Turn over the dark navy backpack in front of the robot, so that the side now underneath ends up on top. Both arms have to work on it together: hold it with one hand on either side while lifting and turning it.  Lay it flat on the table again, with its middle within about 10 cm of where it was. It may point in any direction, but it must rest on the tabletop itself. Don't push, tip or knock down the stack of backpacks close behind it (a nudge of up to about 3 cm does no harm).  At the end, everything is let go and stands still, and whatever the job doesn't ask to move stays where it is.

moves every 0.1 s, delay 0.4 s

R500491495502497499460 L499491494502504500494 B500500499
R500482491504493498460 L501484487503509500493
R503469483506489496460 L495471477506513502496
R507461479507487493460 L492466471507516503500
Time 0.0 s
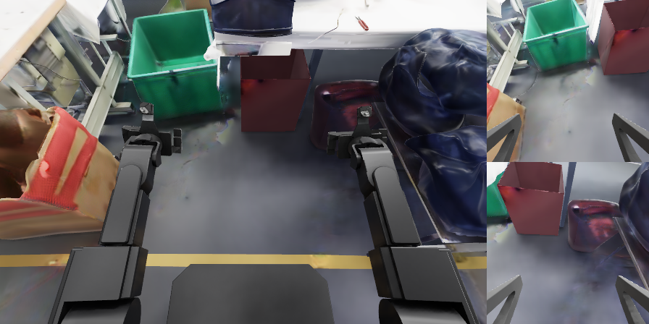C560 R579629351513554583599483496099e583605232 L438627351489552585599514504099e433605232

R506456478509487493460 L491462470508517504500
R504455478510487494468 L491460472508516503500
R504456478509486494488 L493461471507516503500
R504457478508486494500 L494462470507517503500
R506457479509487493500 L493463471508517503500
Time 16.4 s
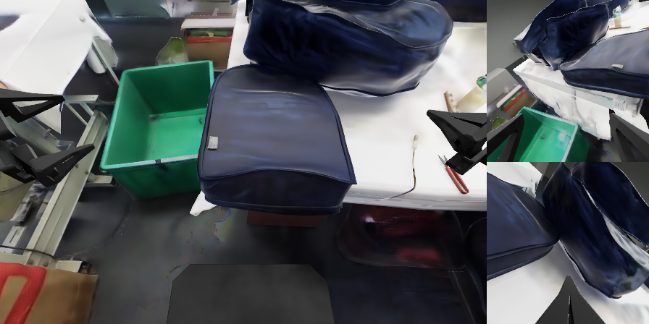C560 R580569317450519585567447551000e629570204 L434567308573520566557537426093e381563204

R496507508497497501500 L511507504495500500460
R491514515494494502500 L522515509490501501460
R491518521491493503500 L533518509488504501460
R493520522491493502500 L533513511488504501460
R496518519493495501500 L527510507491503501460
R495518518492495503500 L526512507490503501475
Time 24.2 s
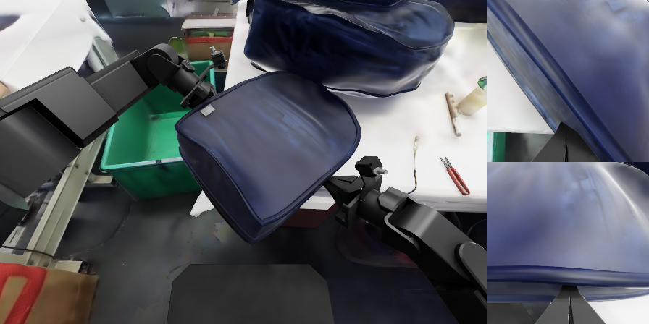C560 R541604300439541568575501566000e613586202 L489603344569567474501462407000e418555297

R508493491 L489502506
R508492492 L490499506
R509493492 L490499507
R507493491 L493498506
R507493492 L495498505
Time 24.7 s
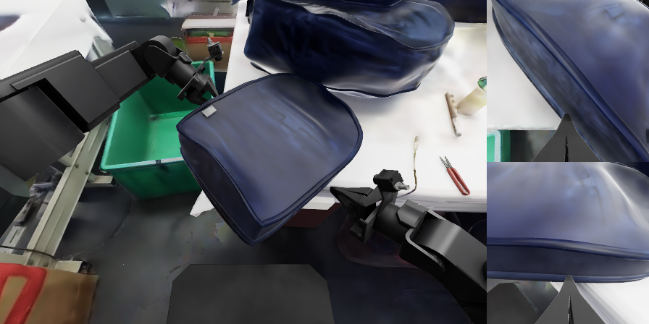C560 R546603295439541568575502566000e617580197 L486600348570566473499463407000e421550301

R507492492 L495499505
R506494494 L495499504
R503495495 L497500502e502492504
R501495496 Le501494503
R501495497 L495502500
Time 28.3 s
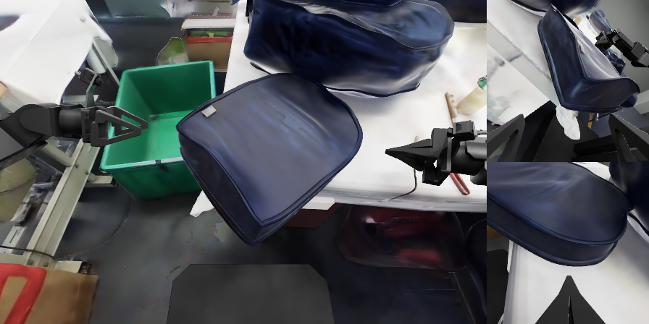C560 R580601319414535537534485593000e637561233 L445595325595528512528434430091e379547260

R490509517499496500500 L523499481497497494500
R489510515500495500500 L522500490497494494500
R485508518501495501500 L527501484496496493500
R486505516501495500500e491494526 L524501487497497495500
R492506510e494495518 L520499489498499496500
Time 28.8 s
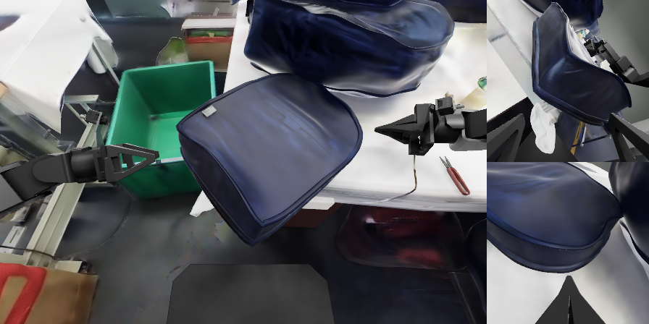C560 R580604334409533525519479596000e631562255 L454599313594516530531423444091e375550248

R494506508499498499500 L518497492499500496500
R493505507 L516498494499499496500
R490504508501498500500 L516499495498499496500
R489504507 L516499494498500497500
R491504507500498500500 L514499495499499497500
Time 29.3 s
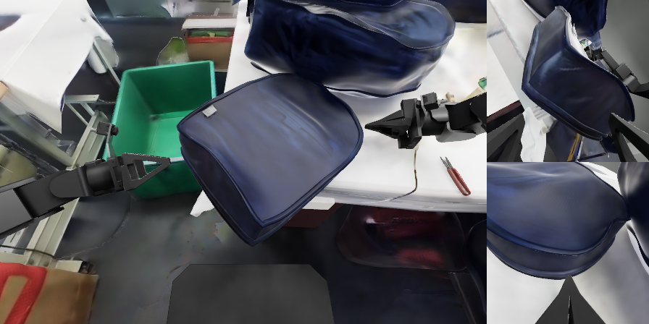C560 R577605338408533519512478597000e629560263 L461600309592512536530419450091e376553245

R491503507 L515499494499499496500
R491503508500498500500 L515500493498500496500
R492503506 L512498494499500497500
R493503505 L508498495
R494503504 L507498495
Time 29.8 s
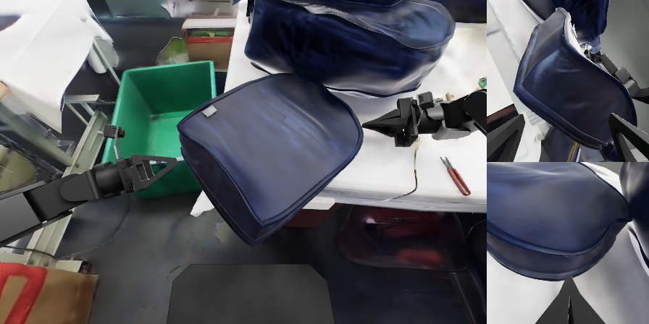C560 R575606340407533517510477597000e627559265 L465601309591510540530418452091e377555245

R494503504 L506498496
R494503504 L506498496
R494502504 L506498496
R495501503 L505499497
R499501501 L503499498
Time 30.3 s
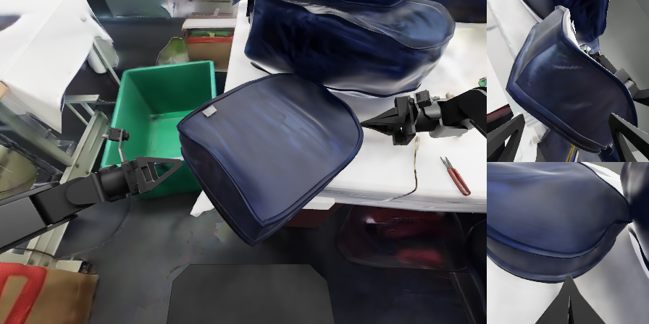C560 R574606341407533516509477597000e626559267 L467601309591509541529417453091e377556245

R501501500
hold
hold
hold
R494500503 L505501502
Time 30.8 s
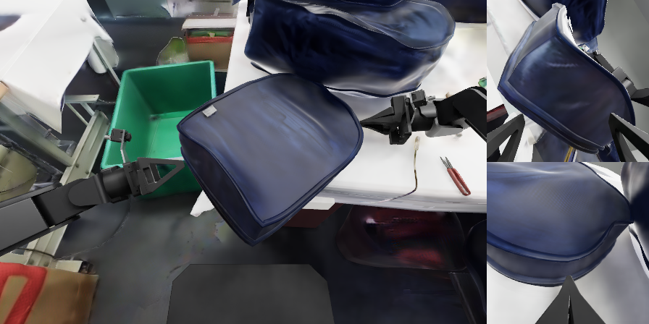C560 R573606341407532516509477597000e625560268 L468600308591508540528416453091e378557245

R485500505 L512502505
R474498507 L520502508
R468494507501499503500 L523500510
R471495505 L522499510
R473494503 L519497512
R474494499 L516497510
R470495494500498503500 L515497508
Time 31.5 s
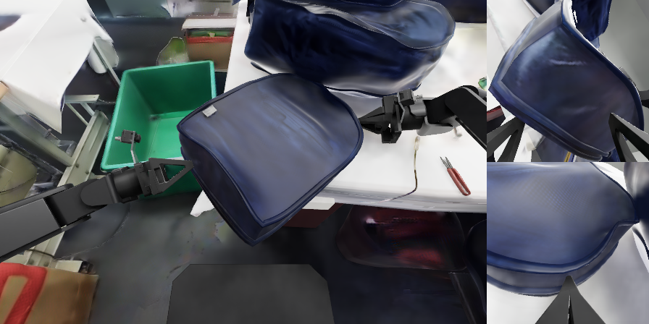C560 R566608344408535517509478597000e623562270 L474603309591509541528416454091e380561247

R465494487500496504500 L518496506
R458494482501494505500 L522495504
R454494477501493506500 L523494499501503498500
R452495473500491507500e494514493 L523493496501503497500
R452498469500489507500e495511494 L522493491501503496500
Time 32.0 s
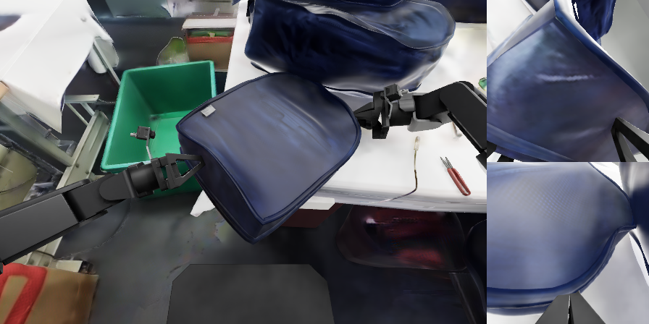C560 R564608347410538522514477596000e621565269 L479604313590510542530416454091e383564249

R452502466499488505500 L521492487500504496500
R453498459497489507500 L520487483500506496500
R453491454495490509500 L518482481500509495500e501502499
R454482449495490510500 L517476478500511495500
R454475450496490511500 L517471480501510494500
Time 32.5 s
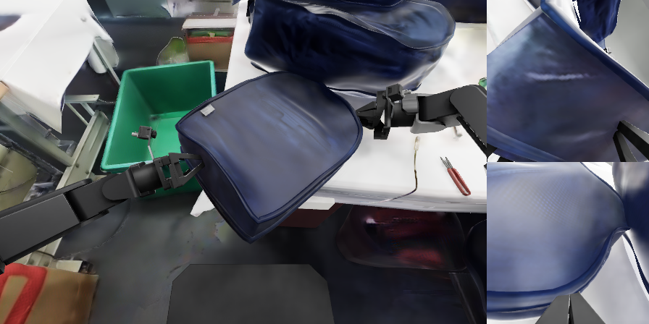C560 R564606345412539528518474595000e623567263 L479604313589511544533418454091e383564249

R456470450495490512500e507503479 L517466480501510494500
R457468450495489512500e510496482 L516462483502510493500
R458469449496488510500 L516460485503510493500
R457472449495488510500 L516458489503509493500
R457475452496487510500 L517459492503507494500
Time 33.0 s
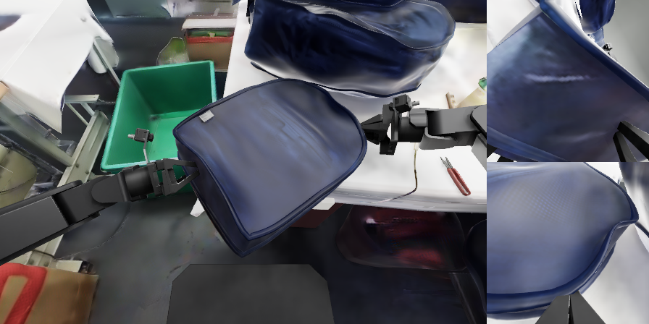C560 R564605335412538529526486596000e627569253 L477603307592514536531417454091e381561247

R457475455497487510500 L518461492503507493500
R456481461499487510500 L518468493503506493500
R457486464501485508500 L519473494504505493500
R457488469501486508500 L519475495503504493500
R457487469501486508500 L519476495503504493500
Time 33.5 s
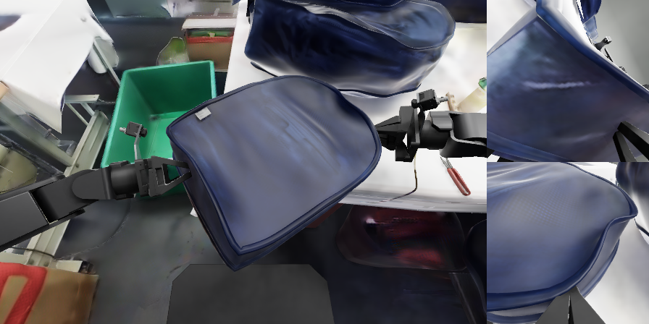C560 R565595325411535530531498595000e634563245 L477594302595515527526416453091e377556246

R457487469501486508500 L519476495503504493500
R457487469501486508500 L519476495503504493500
R457487469501486508500 L519476495503504493500
R457487469501486508500 L519476494503505493500
R457487469501486508500 L519476494503505493500
R457487469501486508500 L519476495503504493500
R457486469501486508500 L519476495503504493500
R457486469501486508500 L519476495503504493500
R458476467501486508500 L519465491507504494500
R459466464501485509500 L518455486510503495500
R459459462503484508500 L517450481512504496500
R459460464503485508500 L516452481513504497500
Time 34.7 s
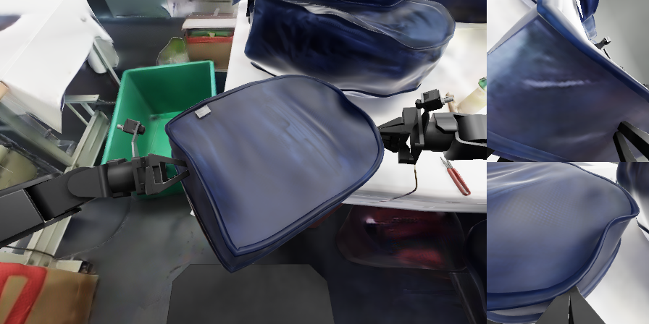C560 R565595324411535529531499595000e636560244 L476594302595515526526416452091e376553246

R460462466503485508500 L517455481514503497500
R461464467502485507500 L517458480514502497500
R461465468502484507500 L516461480514502498500
R462466468503484507500 L515462480515502498500
R462467469503484508500 L515464481517502499500
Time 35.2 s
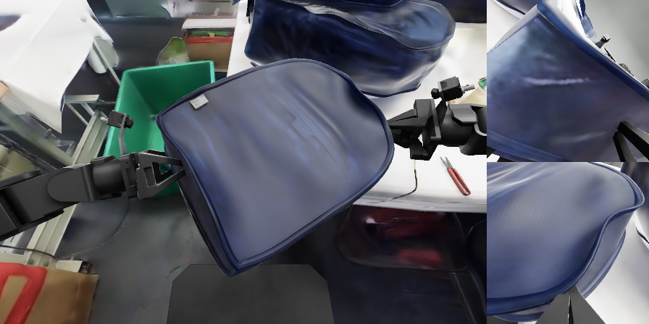C560 R565586321411535528530500595000e638555243 L477584299594515530531425442091e374548244

R462468468502484507500 L514465481517502499500
R463469469502484507500 L513466482518502500500
R463470468503484507500 L513467482519502500500
R463473468502484507500 L513469482519502500500
R464475468502484506500 L513472482519502501500
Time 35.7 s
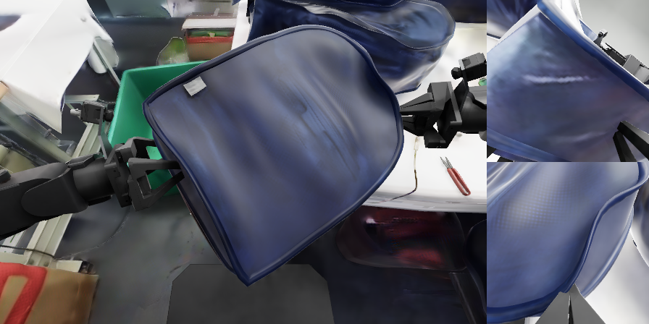C560 R565577321410534526528501596000e640549244 L478573296592513538538445426091e371542240

R464478469502484506500 L512474484518502502500
R464480469502484506500 L512476485519501502500
R464481470502484507500 L512478486519501502500e502509494
R464483471502484507500 L511480488518502501500e502511494
R465485474501484507500 L511480491519501501500
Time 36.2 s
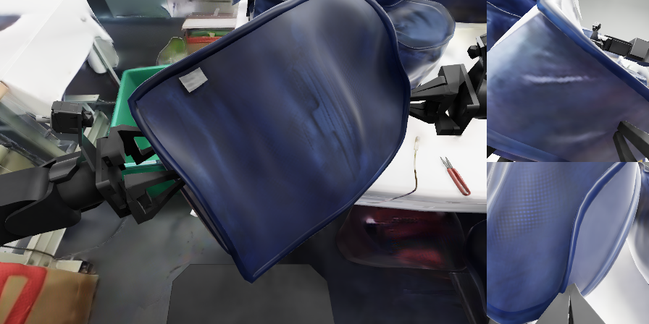C560 R565569322409534524526500597000e641545246 L479565292589509545546480414091e370539238

R466486477501485507500 L511480493518501501500
R465487478501486507500 L511481494518501501500
R464490478501486507500 L510483496519501502500
R464491479501486507500 L511485497518501502500
R463491479501486507500 L510486498519501502500
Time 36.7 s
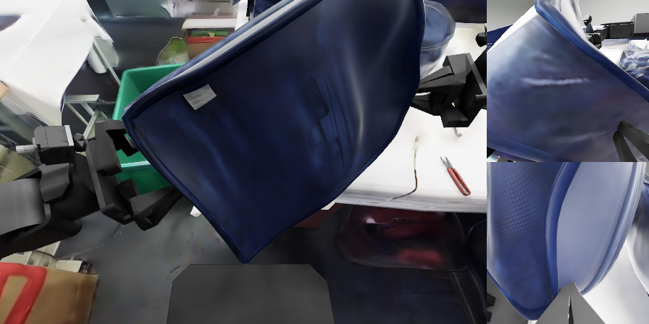C560 R564566323409534521523499597000e641544248 L480562290587505549548511413091e370540235

R462491478501486508500 L509487499519502502500
R461492477501485508500 L508489501518501503500
R461493477501485508500 L506493504518501503500
R461492477502485508500 L505495505518500503500
R461492475502485507500 L503498507518499505500e506516499
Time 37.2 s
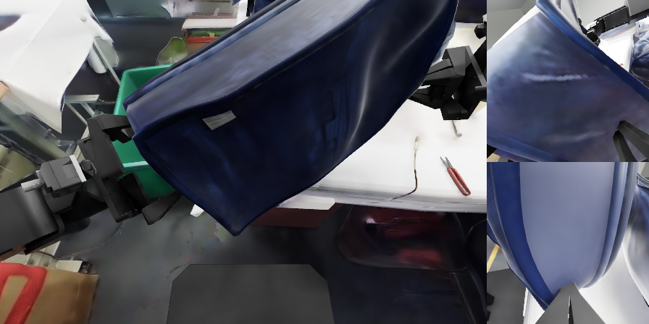C560 R565566326409535521523499597000e641544251 L481559290586499550545545423091e371544235

R461493474502485507500 L502498508518500504500
R461494473502485507500 L501498511518500504500
R461496474502486507500 L501498511518499504500
R461495474502486507500 L501496512519500504500
R461496473501486507500 L501496513519500503500
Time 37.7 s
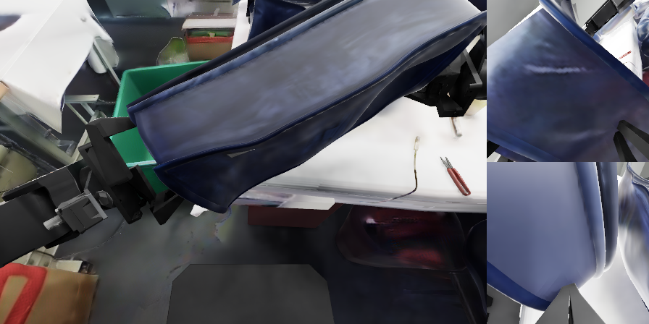C560 R565566328408534521523500597000e640545253 L483558290589492546536575445091e372548235

R461499473501486507500 L501495514520500503500
R461501473501486507500 L502495515520500503500
R461505472501487507500 L502497516521501503500
R460508472501487507500 L503499517521501503500
R460513472500487507500 L503502518521501502500
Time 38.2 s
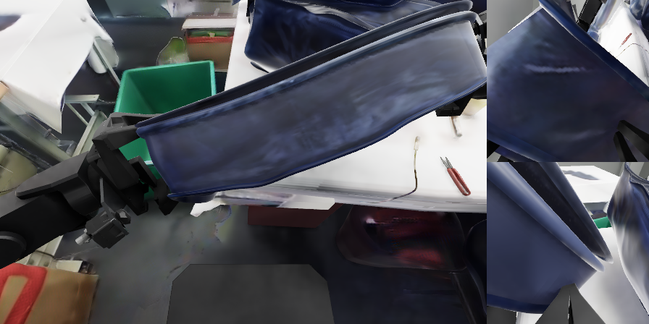C560 R565567329409534522523499597000e639546253 L483561292591489541525591468091e373552235

R458515473500487507500 L504503518521502501500
R458518474500487507500 L505504519521502501500
R457518474500487508500 L506502519521502500500
R457517476499487509500 L507500520522502500500
R457517476499487508500 L509499520522503499500
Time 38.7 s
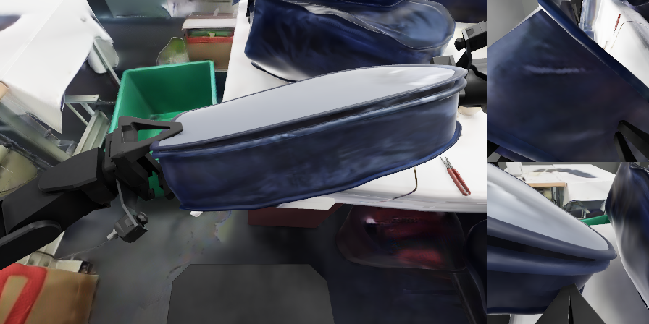C560 R566573331409534525526498597000e638550253 L482568296594489532512599500091e376557237

R456517478500488508500 L510498520521503499500
R456517478500488508500 L512497520521503498500
R455518479499488509500 L513497519520504497500
R455517481499488509500 L515497519518505497500
R455517482499489508500 L517496516516505497500
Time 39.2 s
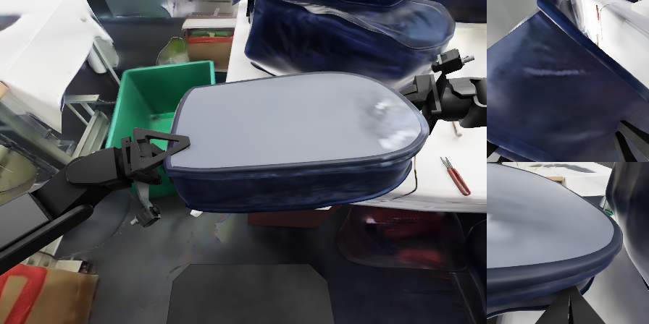C560 R566585332410535526527497596000e634558253 L480580304597490523501593535091e382566240

R455515483500489508500 L520496514515505496500e526523519
R455512483500489509500 L521495512513505495500e526521519
R454509485500490510500e484517509 L523494511511505494500
R454502483501490509500e488511509 L523488505508505495500
R455503482500489507500 L525488503505505494500
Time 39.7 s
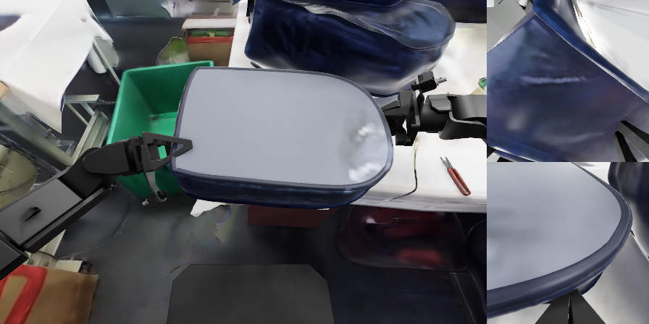C560 R565596333410536526527498596000e630565254 L477589312598492516496581559092e388573245

R456501481501488508500 L527489500504506494500
R456499483501488508500 L528489500503505494500
R453497484501489509500e488511510 L527489497503505495500
R452496485501489509500e488509510 L527490495504506495500
R454497483501488508500 L529491495503506495500
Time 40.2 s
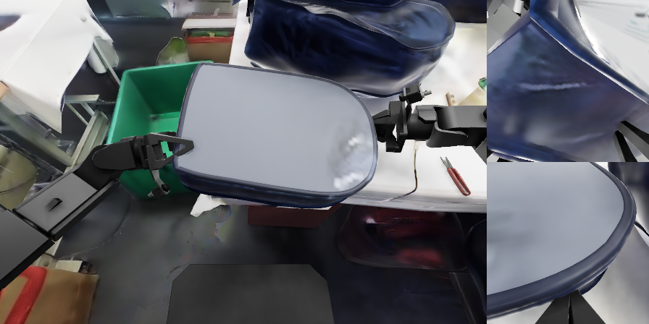C560 R566602334411536527528498596000e628567255 L477593317598491516496576564092e393577249

R456494484502488508500 L531491495503506494500
R455494484501489509500 L530491494503506494500
R454494484501489509500 L530491494503506495500
R453494484501489508500e489510509 L530489493503507495500
R452492485501489508500e489509509 L529487492503507495500
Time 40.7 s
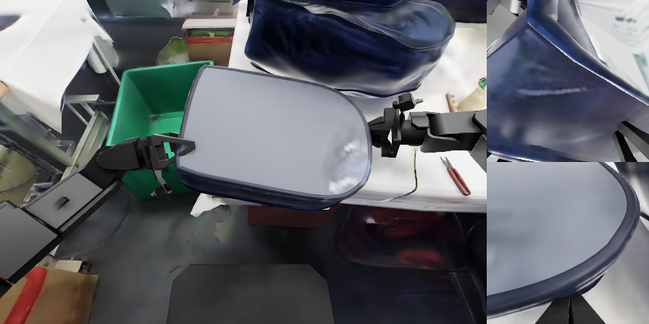C560 R565606334410536527528499596000e627567256 L476596318598492517496576564092e394579250

R453492483501488508500 L529486493503506495500
R454491481500489509500 L530485493503506495500
R454491481500489508500 L530485493503506495500
R454491482501489508500 L530485493503507495500
R454490482501488509500 L530485493503507495500
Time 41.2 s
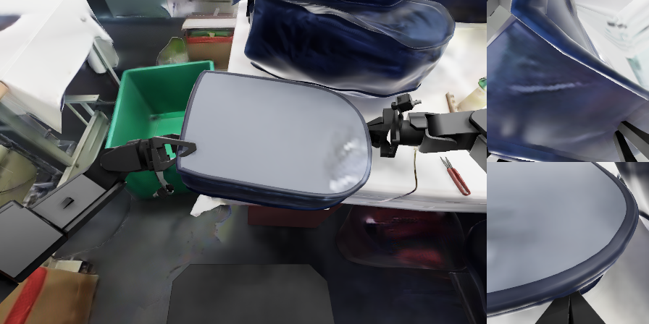C560 R565607335410535527528498596000e627566256 L476597318598491516496576565092e395580250

R454490482501488508500 L529485494503506495500
R455491481501488508500 L529485494502506495500
R454491481500488508500 L529486493502506495500
R454491481500489508500 L529485493503506495500
R454491481500489508500 L529485493503506495500
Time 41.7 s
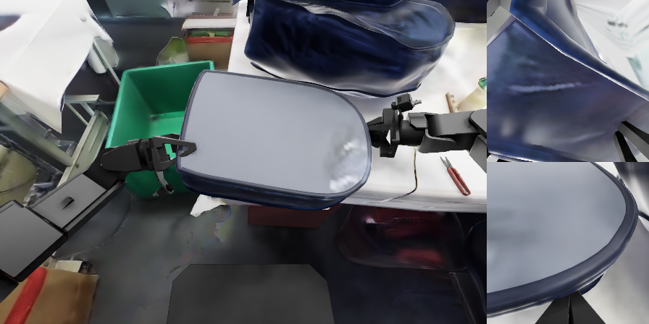C560 R565607335410535527529498596000e627566256 L477597319598491516496576565092e395580250

R463491486501488509500 L526486494502506495500
R471491490501488509500 L522486496503506495500
R480493497500490507500 L516486498502506495500
R487494504501493507500 L509486502502504495500
R498494502501495505500e500489514 L502485501503503496500
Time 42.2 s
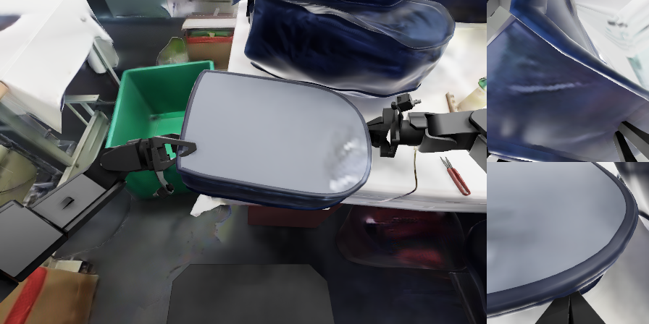C560 R565607335410535527528499596000e627566257 L477597318598491516497576565092e396580250

R509495497500497504500e507484507 L495486501503502496500
R522495489 L484486499502502497500
R533495489 L473488500
R539489487 L465487495
R538484485500501497500 L463482493
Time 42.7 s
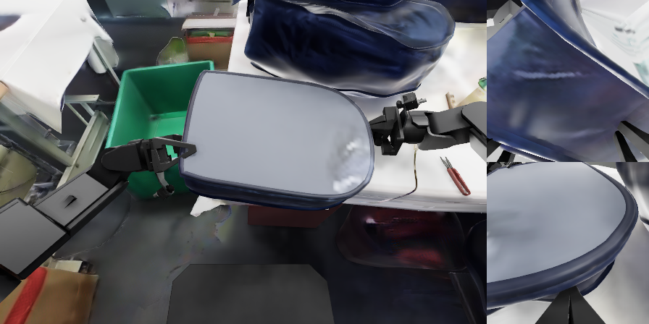C560 R566606334405526518518500598000e627563261 L477595316598486511503575566092e395578251

R525487488e517476489 L475485492
R521482483e518473486 L479483489
R522475477 L476477483
R524470478 L474475482
R521474480 L478477486
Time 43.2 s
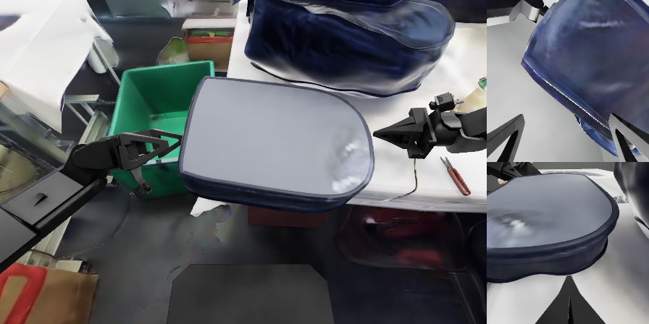C560 R579602330405527518519500598000e633556258 L466589314598485510504574567092e388572249

R508486486 L490485492
R502493493e505489496 L495493498
R499496496e503493499 L497498501
R502497496 L496499502
R502493498 L497499501
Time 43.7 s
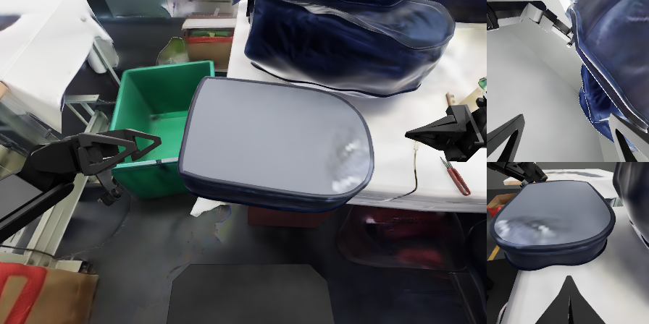C560 R589592322406528518518500598000e640545251 L457579306599486508505574567092e380562243

R503494498 L496499502
R502495499 L497500501
R501498499 L497500501
hold
hold
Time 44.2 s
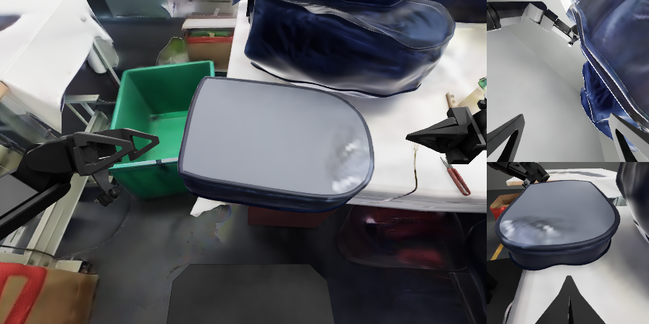C560 R588592321405528517517501598000e640544251 L457579306599485509505574567092e379561243

hold
hold
hold
hold
hold
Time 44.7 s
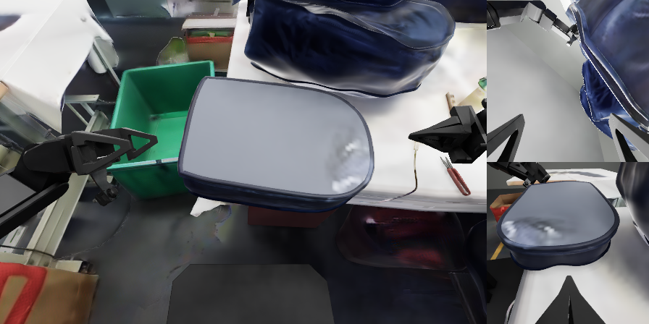C560 R588592321405528517517500598000e641543251 L457579307599485509505574567092e379560243

hold
hold
hold
hold
hold
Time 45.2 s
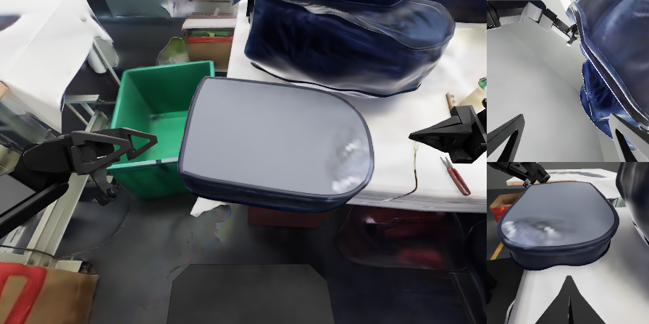C560 R588592321405528517517500598000e641543250 L456578307598485509505574567092e379560243

hold
hold
hold
hold
hold
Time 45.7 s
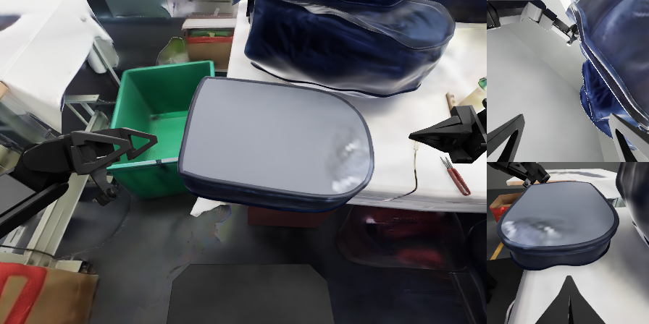C560 R588592321405528517517500598000e641543250 L456578307598485509505574567092e379560243

done
